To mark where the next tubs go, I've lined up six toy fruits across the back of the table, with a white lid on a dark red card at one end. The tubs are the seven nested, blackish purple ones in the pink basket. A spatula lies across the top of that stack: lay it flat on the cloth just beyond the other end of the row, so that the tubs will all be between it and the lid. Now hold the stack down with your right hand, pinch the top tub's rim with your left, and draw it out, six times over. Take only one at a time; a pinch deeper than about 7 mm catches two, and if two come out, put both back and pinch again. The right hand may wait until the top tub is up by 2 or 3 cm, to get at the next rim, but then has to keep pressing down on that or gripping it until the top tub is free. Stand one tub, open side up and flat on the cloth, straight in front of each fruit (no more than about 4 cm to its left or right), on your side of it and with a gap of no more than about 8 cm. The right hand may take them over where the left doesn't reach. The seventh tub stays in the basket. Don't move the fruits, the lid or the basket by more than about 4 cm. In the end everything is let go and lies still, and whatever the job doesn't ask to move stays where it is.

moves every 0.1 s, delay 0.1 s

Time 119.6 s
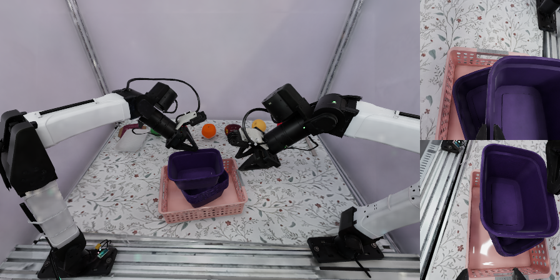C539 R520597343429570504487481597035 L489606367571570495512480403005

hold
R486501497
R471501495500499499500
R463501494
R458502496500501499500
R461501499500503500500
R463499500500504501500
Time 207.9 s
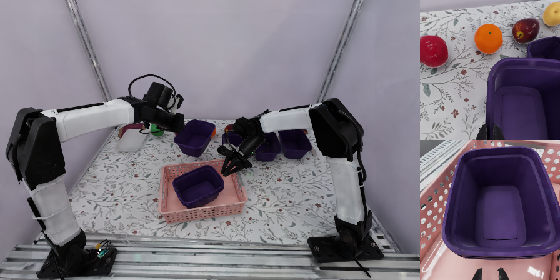C539 R513638368431557455449507586012 L475612412537569563592482465004

R500480508502500508500 L510533522497481501496
R497476506502500508500 L504547512496482502496
R495474505503500508500 L504554511497481502496
R495474505503500508500 L504544510498485501496
R495474505503500508500 L502542507499487500496
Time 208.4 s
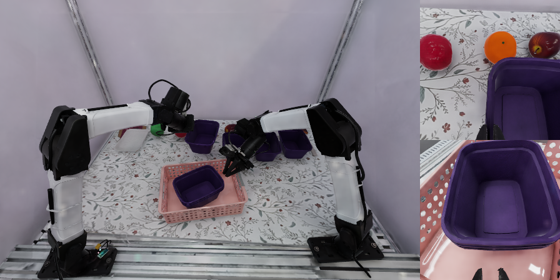C539 R514640368432557454448507585012 L480622418525570566597483482004

R495475505502500508500 L500538504499489500496
R496476504502501507500 L499538503500490500496
R496480500501500506500 L499543501498491502496
R498485498500500504500 L498545499497492502496
R498490498 L497539498498493502496
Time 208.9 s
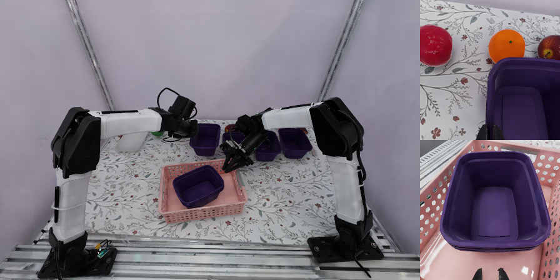C539 R513635370429554456448502586011 L481627419521569569598481489004

R499496498 L496535498498495502496
L496532498498496502496
R500502499 L497532499498496503496
R500502500 L497535498498497503496
R500502500 L497537497497497503496
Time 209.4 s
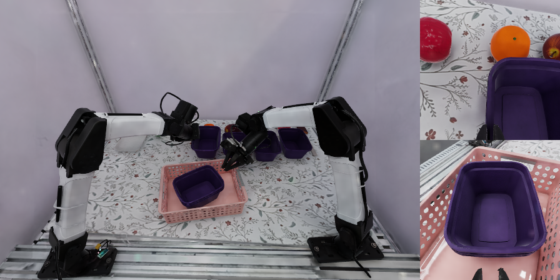C539 R513633370428553455448501585011 L481631420520568570598481491004

R500502500 L496535496497497503496
L496530496497497503496
L496527496497497503496
L495526496497497503496
L495526496497497503496
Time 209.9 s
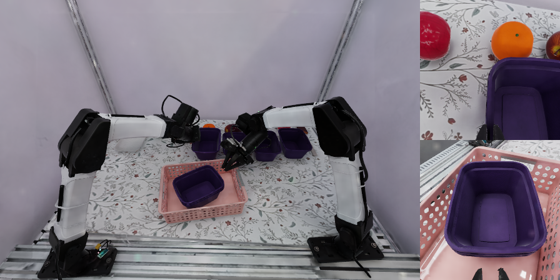C539 R513633370428553455448501585011 L482633420520569570598481492004

L495526496497497503496
L495524495497498503496
L496517496498499502496
L498506499
R500502500 L500497501
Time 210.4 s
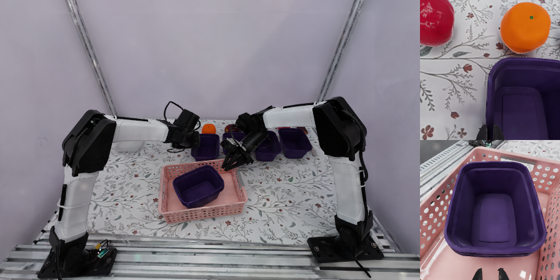C539 R513633370428553455448501585011 L480640418516571568598483494004

R500502500 L500498500
hold
R500502500
R500502500
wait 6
L500498500500500500534
L500498500500500500534
L500498500500500500528
hold
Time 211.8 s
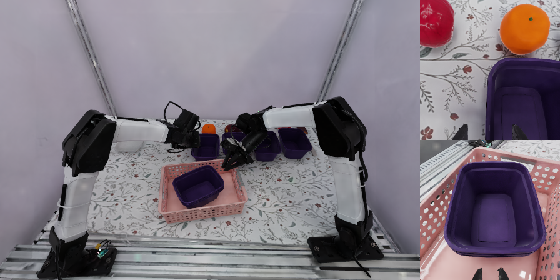C539 R513633370428553455448501586011 L480640419516571569598483494037

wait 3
L500492500
L500485500
L499473499
L500460498
L500447496
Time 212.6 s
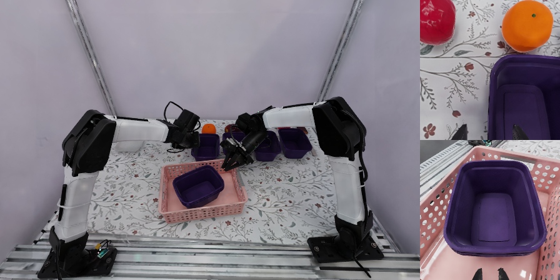C539 R513633370428553455448501586011 L480640418515572568599484494037

L499439492
L500449481502508498500
L502464472501516499500
L503482464500523500500
L505495460499528501500
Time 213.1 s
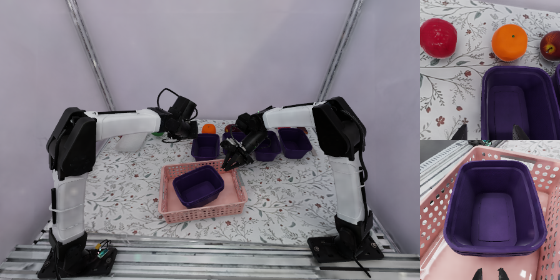C539 R513633370428553455448501586011 L479625412521571567598483487037

L509499462499531500500
L512495464501532498500
L514489465502532496495
L514487464503533496495
L513487465503533495495
